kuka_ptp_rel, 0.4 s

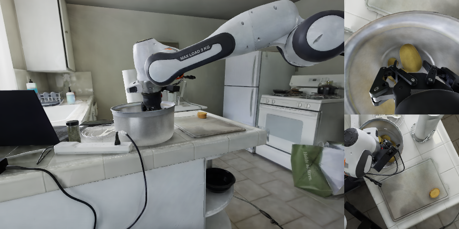R joints 18 52 3 -54 -20 108 -60, 769 211 35, 14 -24 -96, -99 7 -16, 87. Camera 219 692 243, 67 -71 -21, -73 -68 -3

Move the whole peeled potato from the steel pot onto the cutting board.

PTP_REL {A1 -0.04, A2 -0.07, A3 -0.01, A4 -0.09, A5 -0.01, A6 0.02, A7 -0.07}
GRIP(86.2)
